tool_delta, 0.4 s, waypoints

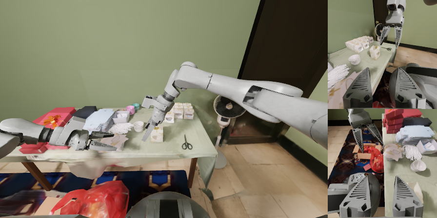R -101 407 495, -50 87 0, 0 0 100, 95. L -269 426 446, 76 52 40, 46 0 -89, 102. Base. Camera 599, 0 46 89, 100 0 0

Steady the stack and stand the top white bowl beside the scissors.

R500500499500500501501 L500500500500500500501 B520501500
